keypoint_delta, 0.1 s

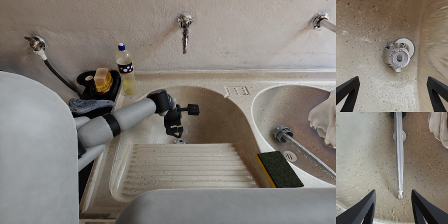R 553 411 228, -5 91 41, 99 0 13, 44. L 35 567 448, 30 95 2, 3 2 -100, 84. Base. Camera 479, -1 72 69, 100 1 0

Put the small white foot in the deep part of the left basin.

R500500500496500499505500501 L486459496499499495501500504 B500500500
